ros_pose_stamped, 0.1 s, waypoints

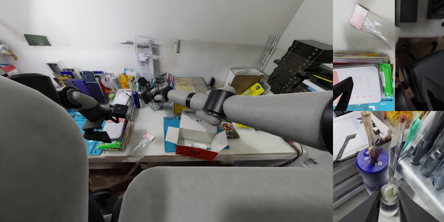R 639 225 90, 49 70 -51, 82 -57 0, 22. L 313 272 183, -1 -24 -97, -100 0 1, 89. Base. Camera 65 62 549, 70 0 -72, 1 -100 0
right_pose: {position: {x: 0.6394, y: 0.2251, z: 0.0904}, orientation: {x: -0.770, y: -0.402, z: -0.439, w: 0.228}}
right_gripper: {position: 0.0221}
left_pose: {position: {x: 0.3131, y: 0.2716, z: 0.1829}, orientation: {x: 0.702, y: -0.701, z: 0.084, w: 0.089}}
left_gripper: {position: 0.0891}
base: {forward: 0.0000, left: 0.0000, turn_left: 0.000}

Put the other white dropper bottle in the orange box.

right_pose: {position: {x: 0.6395, y: 0.2251, z: 0.0958}, orientation: {x: -0.772, y: -0.400, z: -0.439, w: 0.226}}
right_gripper: {position: 0.0169}
left_pose: {position: {x: 0.3132, y: 0.2720, z: 0.1829}, orientation: {x: 0.700, y: -0.704, z: 0.085, w: 0.089}}
left_gripper: {position: 0.0890}
base: {forward: -0.0005, left: -0.0002, turn_left: -0.001}
